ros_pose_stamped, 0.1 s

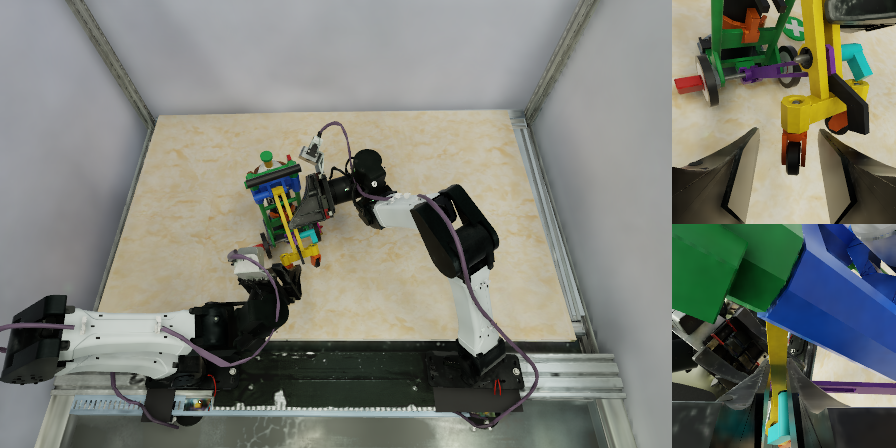R 275 79 194, -34 94 5, 52 23 -82, 12. L 190 95 138, 95 -17 -24, -8 -93 35, 49. Camera -158 -46 946, 49 4 -87, 1 -100 -4
right_pose: {position: {x: 0.2751, y: 0.0786, z: 0.1937}, orientation: {x: -0.613, y: -0.314, z: -0.091, w: 0.719}}
right_gripper: {position: 0.0119}
left_pose: {position: {x: 0.1905, y: 0.0953, z: 0.1384}, orientation: {x: 0.784, y: 0.072, z: 0.593, w: 0.166}}
left_gripper: {position: 0.0495}

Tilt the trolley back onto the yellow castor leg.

right_pose: {position: {x: 0.2767, y: 0.0801, z: 0.1940}, orientation: {x: -0.617, y: -0.307, z: -0.085, w: 0.720}}
right_gripper: {position: 0.0000}
left_pose: {position: {x: 0.1906, y: 0.0944, z: 0.1402}, orientation: {x: 0.783, y: 0.069, z: 0.596, w: 0.165}}
left_gripper: {position: 0.0498}
